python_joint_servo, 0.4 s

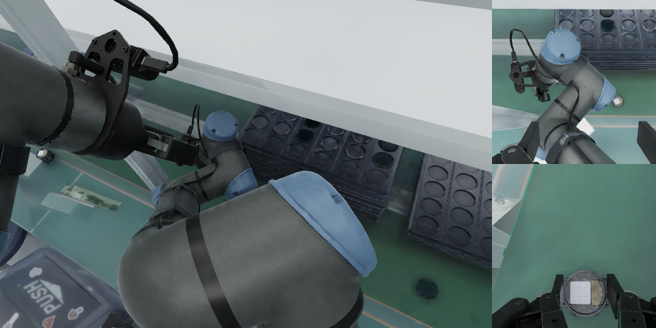R joints -40 -133 -93 -31 109 -54, 497 299 27, -11 37 -92, 96 28 0, 42. L joints -77 -55 -113 -76 85 11, 373 147 456, 45 1 -89, 2 -100 0, 88. Camera 207 -141 833, 41 36 -84, 47 -87 -15
right.servo_j([-0.696, -2.320, -1.625, -0.536, 1.905, -0.951])
right.gripper.move(0.042)
left.servo_j([-1.340, -0.968, -1.965, -1.325, 1.476, 0.184])
left.gripper.move(0.088)

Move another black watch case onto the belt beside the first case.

right.servo_j([-0.735, -2.316, -1.761, -0.236, 2.050, -0.840])
right.gripper.move(0.002)
